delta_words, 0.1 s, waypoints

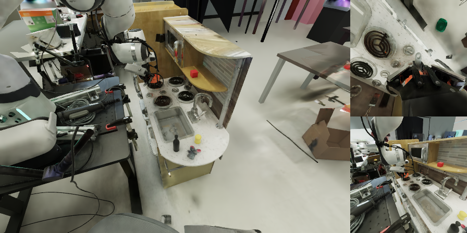R -192 587 903, 4 99 10, -89 -1 45, 19. Camera 662, 0 71 70, 100 0 0

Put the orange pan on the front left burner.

R right 2 down 24 away 12 tipnear 1 cw 1 close 19
